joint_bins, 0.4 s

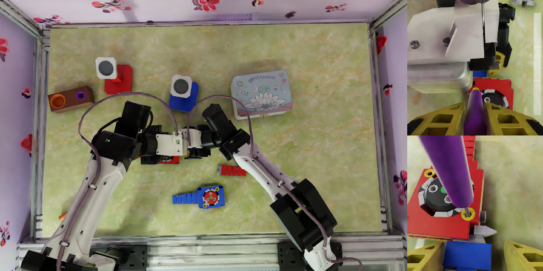R joints 35 133 85 -8 -46 -42, 356 88 14, -9 81 -58, 100 6 -7, 47. L joints -17 108 84 -56 26 71, 348 119 109, 2 -45 -89, -100 0 -2, 13. Camera 307 20 862, 9 0 -100, -2 -100 0

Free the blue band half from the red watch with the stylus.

127 130 131 126 127 127 125 128 128 128 128 128 130 0
